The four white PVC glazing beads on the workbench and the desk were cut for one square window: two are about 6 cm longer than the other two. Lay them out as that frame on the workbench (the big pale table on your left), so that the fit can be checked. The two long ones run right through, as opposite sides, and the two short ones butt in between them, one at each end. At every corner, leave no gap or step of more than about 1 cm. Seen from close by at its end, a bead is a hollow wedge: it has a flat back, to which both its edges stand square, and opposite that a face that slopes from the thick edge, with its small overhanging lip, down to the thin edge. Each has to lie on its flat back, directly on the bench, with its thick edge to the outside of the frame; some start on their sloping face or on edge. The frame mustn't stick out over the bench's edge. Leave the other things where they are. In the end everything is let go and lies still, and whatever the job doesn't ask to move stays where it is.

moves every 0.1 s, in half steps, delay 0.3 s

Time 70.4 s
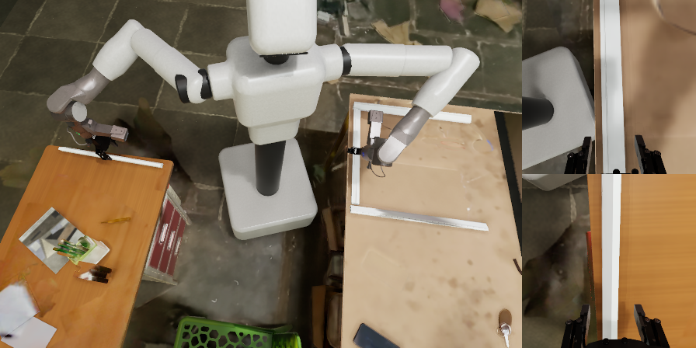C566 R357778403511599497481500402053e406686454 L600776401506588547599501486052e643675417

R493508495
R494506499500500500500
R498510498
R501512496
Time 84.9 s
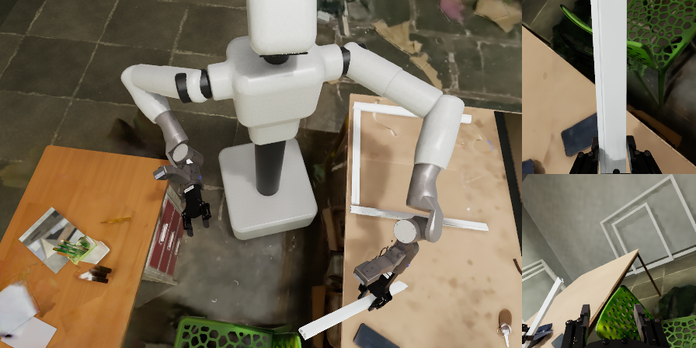C566 R459723310524482404419550471053e401711437 L597745259475572436443542570032e626676380

L607484525501484494490e516492525
L526496513e505496509
L523496508
L506500503
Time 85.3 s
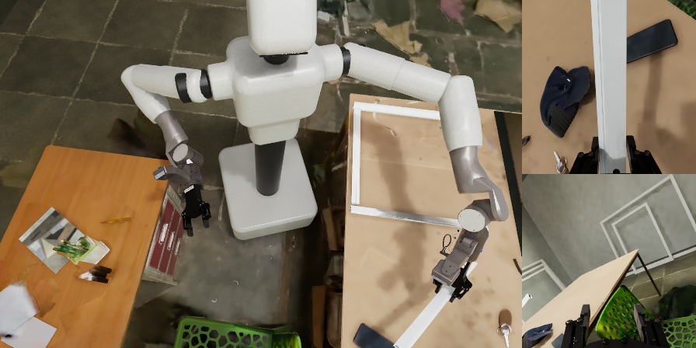C566 R459723310524482404419550471053e401711437 L634741266491577437437544564032e632672388

hold
hold
L537522523506494501490e505504507
L623574588521480506490e519516530
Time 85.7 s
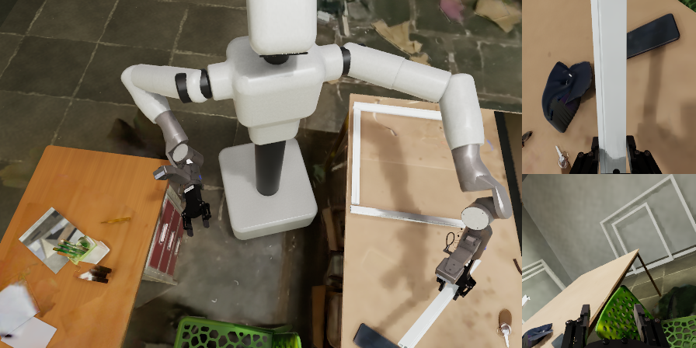C566 R459723310524482404419550471053e401711437 L637740267492577437436545562032e633672390

L727634688538458513490e536530561
L676600646527466509490e526522547
L692606706531460507490e528524560
L715618814542450517490e532530585
L686592760535456508490e526524572
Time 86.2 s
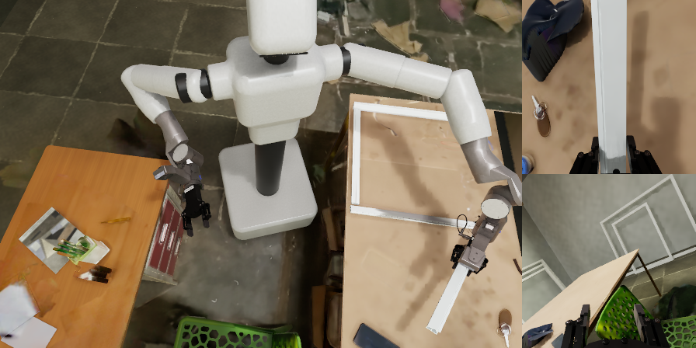C566 R459723310524482404419550471053e401711437 L669759293499587452422530555032e637676398

L647562773531458507490e518520570
L614544812534458514490e515518578
L609532759528464503490e511514565
L562508691520474503490e506508548
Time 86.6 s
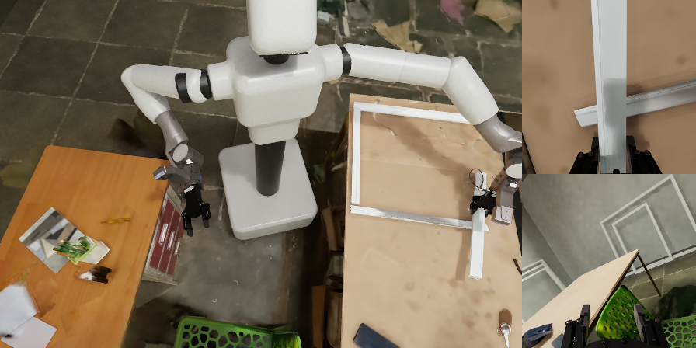C566 R459723310524482404419550471053e401711437 L698775340498596471408510538032e642680412

L524502632513484506490e503506531
L529500600510486500490e503500529
L506500521
L497500491
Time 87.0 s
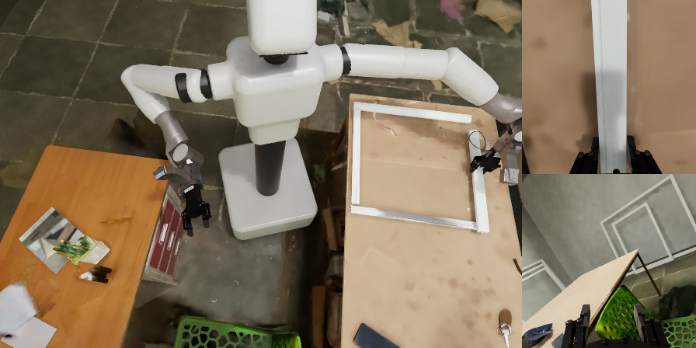C566 R459723310524482404419550471053e401711437 L716779390500599489401501516032e644683421

L499500496
hold
hold
hold
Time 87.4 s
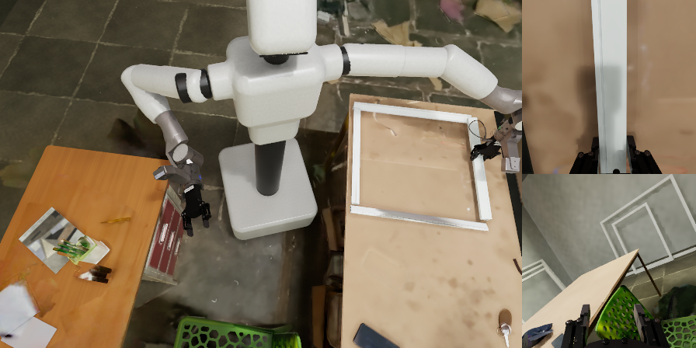C566 R459723310524482404419550471053e401711437 L717779392500600490401501515032e644683423

hold
L498504498498500498490
L498508498
L496508499498498500490
L500508502
L499510504
L501510504e500512510
